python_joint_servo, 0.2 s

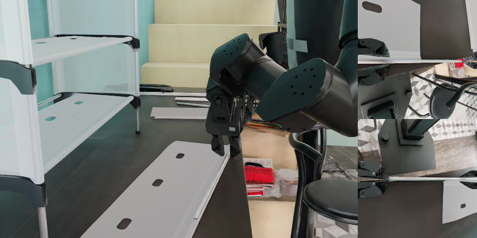R joints 47 -32 -31 -114 11 -11 77, 176 -342 16, 14 55 -82, 98 -17 5, 0. L joints -17 37 -61 -129 -14 55 -55, 228 -38 14, -9 -57 -82, -99 16 0, 15. Camera 246 951 377, 11 -96 -26, -99 -12 1
right.servo_j([0.819, -0.555, -0.537, -1.985, 0.197, -0.199, 1.345])
right.gripper.move(0.000)
left.servo_j([-0.304, 0.640, -1.067, -2.256, -0.244, 0.968, -0.952])
left.gripper.move(0.015)

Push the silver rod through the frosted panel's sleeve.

right.servo_j([0.821, -0.538, -0.513, -2.036, 0.219, -0.158, 1.337])
left.gripper.move(0.000)
